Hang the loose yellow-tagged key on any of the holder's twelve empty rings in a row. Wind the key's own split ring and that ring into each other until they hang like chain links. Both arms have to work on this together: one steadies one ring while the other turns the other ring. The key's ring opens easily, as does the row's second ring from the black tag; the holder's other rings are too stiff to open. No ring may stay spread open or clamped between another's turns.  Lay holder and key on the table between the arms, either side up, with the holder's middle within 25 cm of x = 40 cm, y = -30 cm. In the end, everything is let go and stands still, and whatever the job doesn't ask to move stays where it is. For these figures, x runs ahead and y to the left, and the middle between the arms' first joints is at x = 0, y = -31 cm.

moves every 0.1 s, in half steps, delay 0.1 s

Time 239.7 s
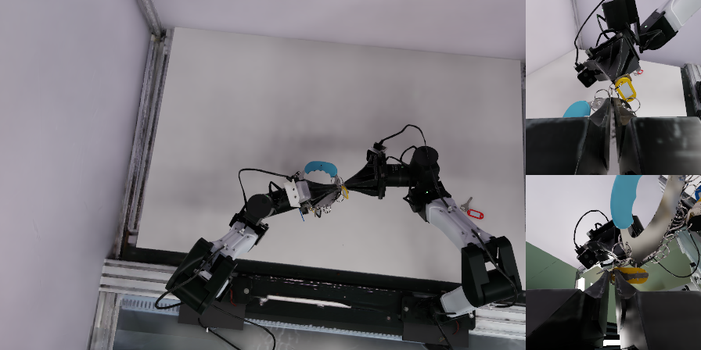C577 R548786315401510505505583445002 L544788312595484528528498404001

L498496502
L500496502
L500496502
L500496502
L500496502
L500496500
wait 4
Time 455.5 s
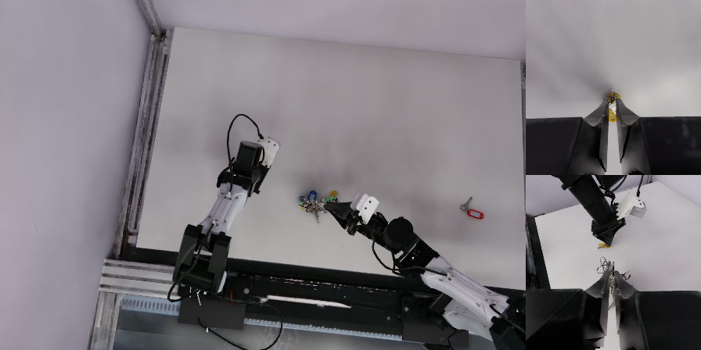C577 R537791303417513555555500583001 L492837329524589539585500448006

L500496504
L500496504
L502496504
L502496504
L500496504
L500496504
L500496504
L502496504
L500496504
L500496504
L500496504
L502496504
L502496504
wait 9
L500500498500500500494
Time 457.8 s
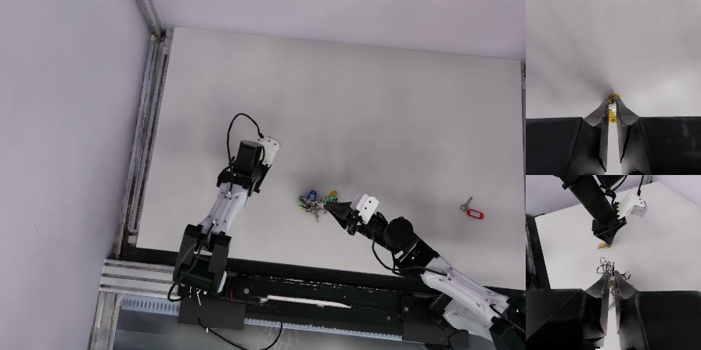C577 R537791303417513555555500583001 L492837330524589540585500448006

L500500498500500500494
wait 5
L500498498
L500496498
L500492498
L500488498
L500484498
L498482500
L498482500
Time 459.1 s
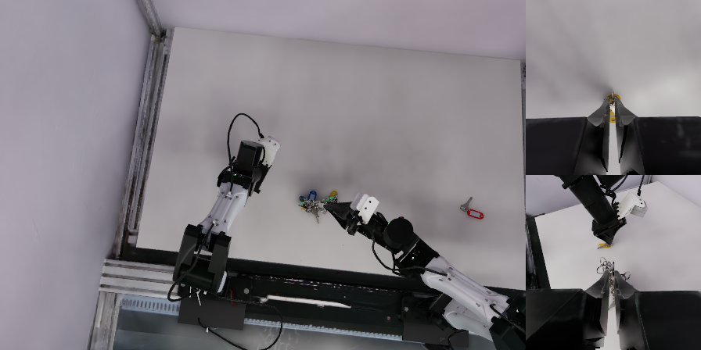C577 R537791303417513555555500583001 L492837329524589539585500448003

L498484500
L498486500
L498486500
L500484502
L500486502
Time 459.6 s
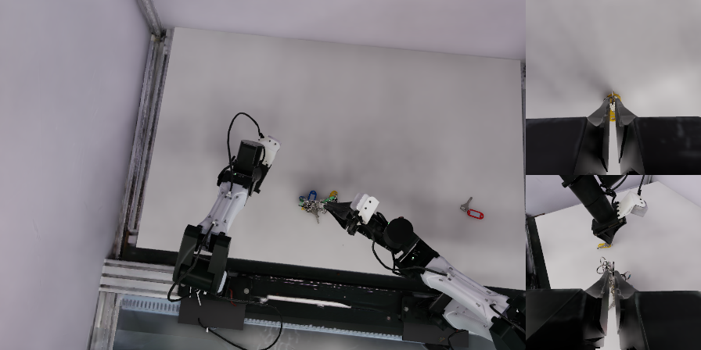C577 R537791303417513555555500583001 L492836329524589539585500448003

L500490502
hold
hold
hold
hold
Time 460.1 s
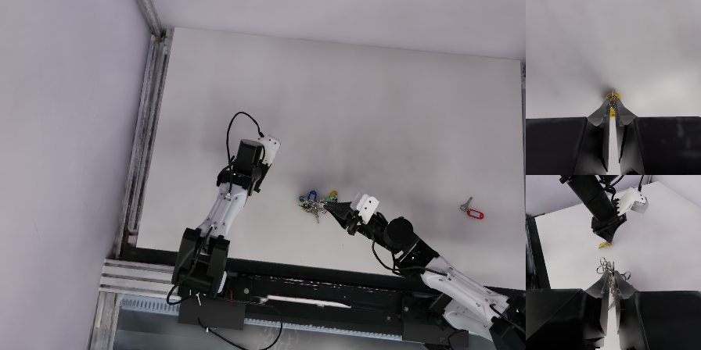C577 R537791303417513555555500583001 L493834329524589540585500448003

hold
L500482498
L500460496
L501434492
L503416490
L506410477
L509412467
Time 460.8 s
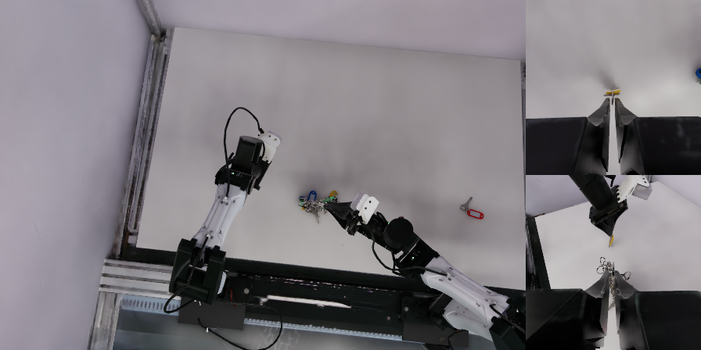C577 R537791303417513555555500583001 L493822330525587543585501448003

L513416452492500501497
L517418446492500503497
L522420437492500503497
L525422435492498503497
L531428430492496503497
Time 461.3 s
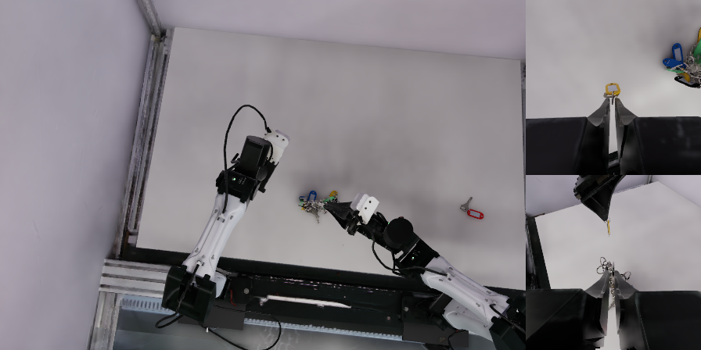C577 R537791303417513555555500584001 L498805324526586543584502445003

L533436428490496503497
L537446426490494503497
L539452428492494503497
L541462431492492503497
L542468435494492503497
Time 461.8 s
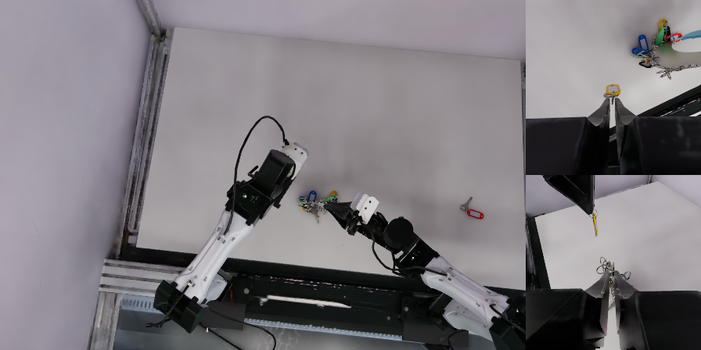C577 R537791303417513555555500584001 L507791311529587541581501442003

L542476443496490502497
L543484447496490502497
L544492457498488502497
L543498465498488502497
L542510480498488504497
